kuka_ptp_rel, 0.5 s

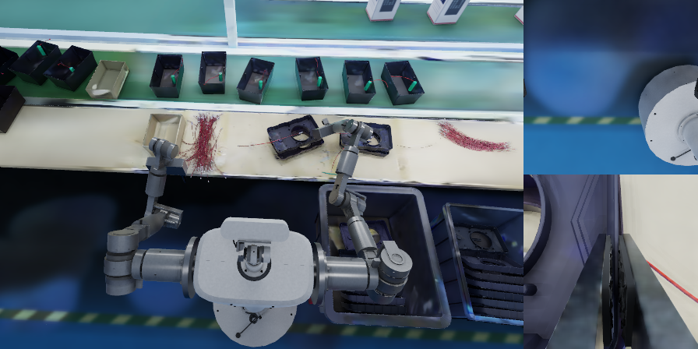R joints 155 -94 -64 -50 -4 83 -40, 777 -300 79, 52 24 -82, 42 -91 0, 2. L joints -119 -88 104 -107 -12 134 -20, 482 430 25, 0 0 -100, 0 -100 0, 94. Camera -149 -14 1324, 46 1 -89, 4 -100 1

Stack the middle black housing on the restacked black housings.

R: PTP_REL {A1 0.78, A2 0.18, A3 -0.10, A4 -0.23, A5 -0.16, A6 1.20, A7 -0.03}
R: GRIP(0.0)
